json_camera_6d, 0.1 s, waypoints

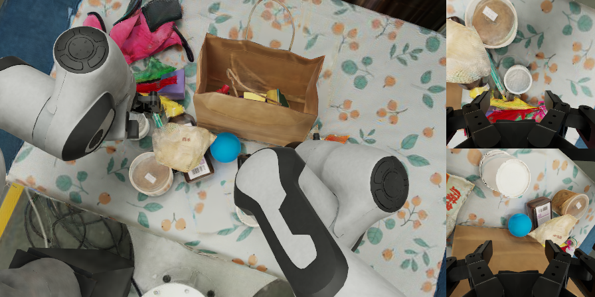R 70 17 977, -41 -8 91, -91 7 -41, 70. L -181 -67 1032, 0 18 98, -100 1 0, 73. Camera 1125, 0 -19 -98
{"right": {"position": [0.070, 0.017, 0.977], "rotation": [0.032, 0.994, 0.106, -0.909, 0.073, -0.409], "gripper": 0.070}, "left": {"position": [-0.181, -0.067, 1.032], "rotation": [0.011, 0.983, -0.183, -1.000, 0.011, -0.002], "gripper": 0.073}}

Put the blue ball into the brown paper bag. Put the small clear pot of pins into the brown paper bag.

{"right": {"position": [0.056, 0.012, 1.029], "rotation": [0.051, 0.981, 0.190, -0.861, 0.139, -0.489], "gripper": 0.070}, "left": {"position": [-0.181, -0.068, 1.033], "rotation": [0.020, 0.981, -0.191, -1.000, 0.019, -0.005], "gripper": 0.074}}
